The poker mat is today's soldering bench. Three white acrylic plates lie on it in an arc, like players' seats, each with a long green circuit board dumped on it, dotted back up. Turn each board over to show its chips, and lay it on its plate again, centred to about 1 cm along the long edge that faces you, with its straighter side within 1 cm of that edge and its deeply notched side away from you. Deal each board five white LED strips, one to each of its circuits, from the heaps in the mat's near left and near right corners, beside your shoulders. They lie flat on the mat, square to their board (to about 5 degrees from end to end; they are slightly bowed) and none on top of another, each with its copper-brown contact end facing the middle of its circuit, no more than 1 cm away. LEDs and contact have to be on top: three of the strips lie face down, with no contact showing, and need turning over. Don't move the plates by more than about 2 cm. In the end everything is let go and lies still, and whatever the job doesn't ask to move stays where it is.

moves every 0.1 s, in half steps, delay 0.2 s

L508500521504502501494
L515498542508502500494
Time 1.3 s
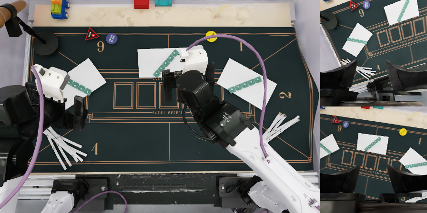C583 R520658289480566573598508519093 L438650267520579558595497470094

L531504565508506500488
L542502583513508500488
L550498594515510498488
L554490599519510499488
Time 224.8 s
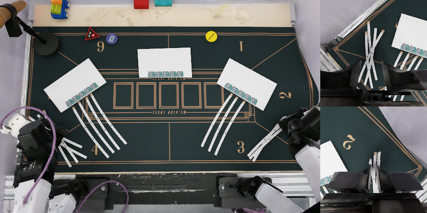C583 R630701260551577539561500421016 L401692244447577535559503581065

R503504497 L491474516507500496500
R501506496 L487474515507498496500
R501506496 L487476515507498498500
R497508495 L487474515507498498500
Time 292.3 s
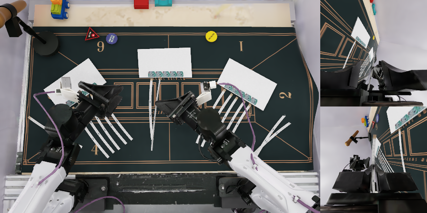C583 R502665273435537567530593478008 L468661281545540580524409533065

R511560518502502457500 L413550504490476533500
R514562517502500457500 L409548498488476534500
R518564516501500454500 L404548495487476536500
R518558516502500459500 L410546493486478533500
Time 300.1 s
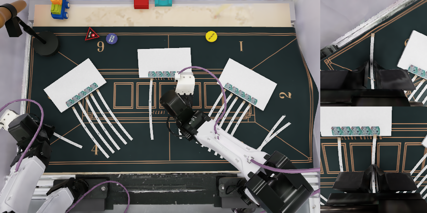C583 R522701281500576565600501499008 L389702250444576533550499587014

L504506495496500499495
L504506495496500499495
L504506495496500499495
L504506495496500499495
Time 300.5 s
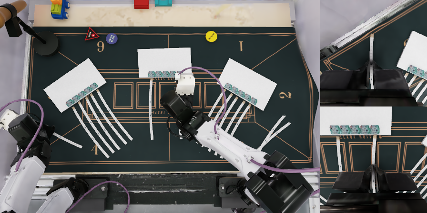C583 R523701281500576565600501499008 L389702251444576533550499587008

L502502494498500499504
L502498494
L501490496
L501482498500498500500
L503466497498496499500
L506452495496494499500
L507442510498494499500
L504436530503494503500
L501438540509494505500
L498444537510492507500
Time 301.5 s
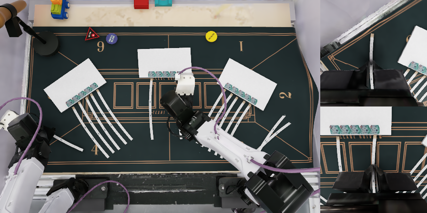C583 R523701281500576565600501499008 L391700248447579529550502586008

L494450534510494507500
L491452537512494508500
L488454540515496506500
L490454543515496506500
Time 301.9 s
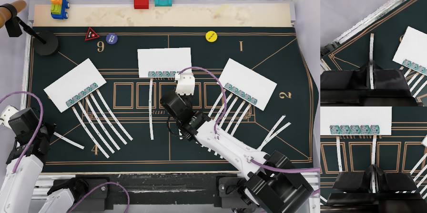C583 R523701281500576565600501499008 L393697251447580528550503586008

L490456543515498506500
L490458541515498506500
L488460534515498506500
L487462532513496506500
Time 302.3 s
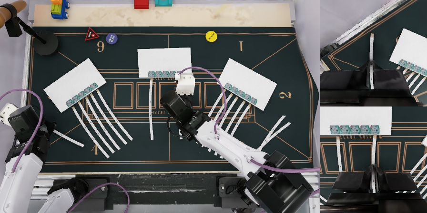C583 R523701281500576565600501499008 L393696253447579530551502586008

L487462532513496506500
L487462532513496506500
L487462530513496506500
L488468526513496506500
L494480515507498504500
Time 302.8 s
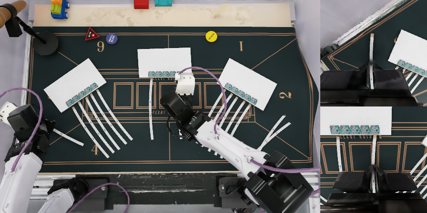C583 R523701281500576565600501499008 L393694255446578531551501586008

L496488507505498504500
L498490506
L498492506
L499492504
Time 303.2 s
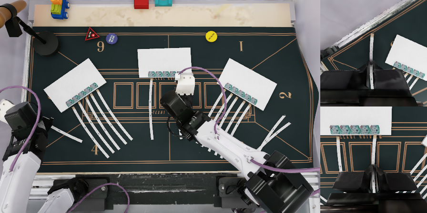C583 R523701281500576565600501499008 L392692257445577532550500587008

L499494504
L499496504
hold
hold
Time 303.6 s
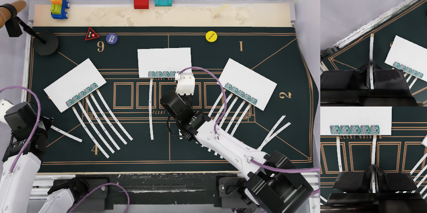C583 R523701281500576565600501499008 L392691257444576533550499587008

hold
hold
hold
hold
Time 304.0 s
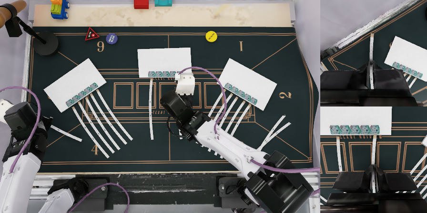C583 R523701281500576565600501499008 L392691257444575534550498587008

R500500500500500500514 L510500509498504499500
R500500500500500500513 L521500521498508499500
R500500500500500500510 L540498541498516499500
L554502551497522497500
L557508548495522496500
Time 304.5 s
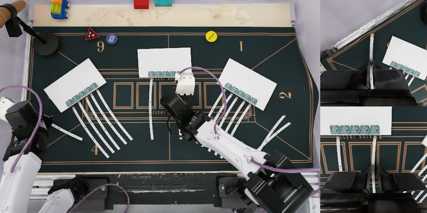C583 R523701281500576565600501499021 L394689260444575537553497585008

R498496501 L561508547492522498500
R497492503 L566508546492522498500
R494490505501500502500 L571510548492524498500
R494490505 L549512525492516498500
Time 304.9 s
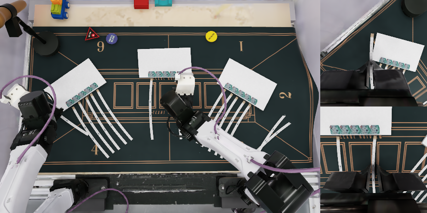C583 R523701281500576565600501499021 L403688270450574544564497577008

R491480508505500504500 L551516519490514499500
R488472511507500506500 L556516521490516499500
R485464514508500509500 L572514532492520500500
R485464516508500509500 L557516519492516500500
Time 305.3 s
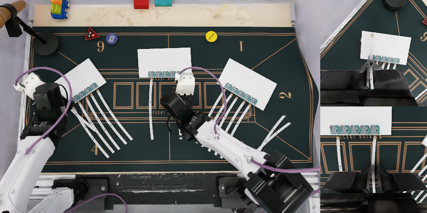C583 R523701281500576565600501499021 L412688276456575550572496570008

R492454521510500509500 L554516514492514500500
R497446524510500509500 L557516512491516502500
R502436528511500512500 L573516521491520502500
R502438528511500512500 L559518511489516501500
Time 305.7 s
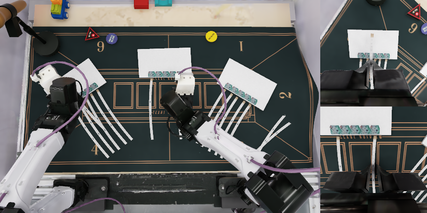C583 R523701281500576565600501499021 L423687283462575555579496561008

R523442528508504509500 L558520507489514501500
R545450526507506506500 L560520503489514501500
R565454527503508505500 L573522507491518504500
R555462518503506503500 L560522501491516504500
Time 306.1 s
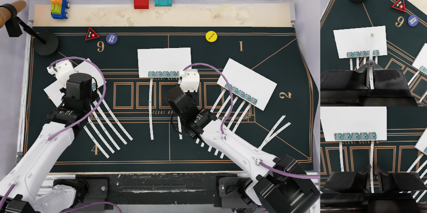C583 R525697284499575567600503497021 L435687287468575558585496552008

R559466511501506502540 L557522498491516504500
R565472505499506502540 L557520498491514504500
R580472505498508501533 L571520500491518504500
R567470505499508502506 L559522497491514504500
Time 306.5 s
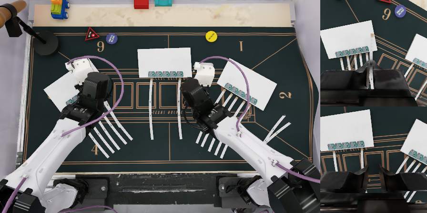C583 R535694289503574567600504491032 L445688289474575561590497543008

R570470504500508500500 L560524488491514504500
R568474495498506499500 L558526486491514504500
R582476491496508499500 L572524488491518504500
R569478493498506499500 L558524488491514504500
